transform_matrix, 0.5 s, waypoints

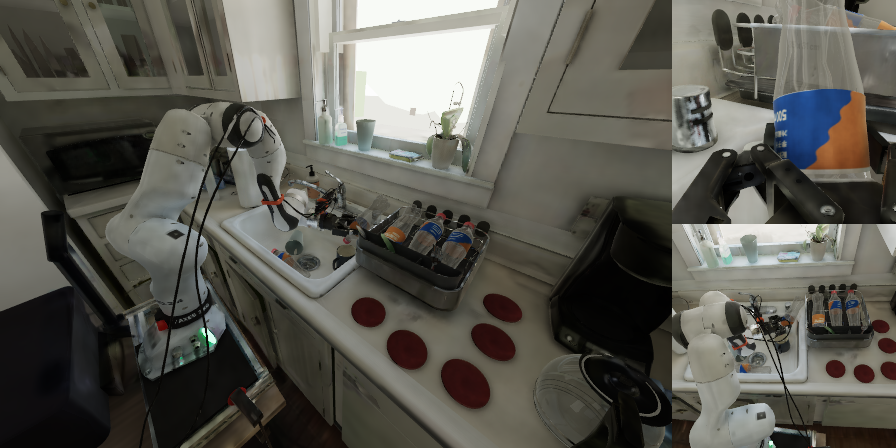R 614 -88 41, 47 -88 -4, -88 -47 4, 65. Camera 0 -594 563, 58 61 -54, 73 -69 0
matrix: 0.053 -0.881 0.470 0.614 -0.020 -0.472 -0.882 -0.088 0.998 0.037 -0.043 0.041; gripper: 0.065

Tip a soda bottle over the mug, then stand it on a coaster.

matrix: 0.059 -0.883 0.466 0.611 -0.030 -0.468 -0.883 -0.088 0.998 0.038 -0.054 0.045; gripper: 0.026
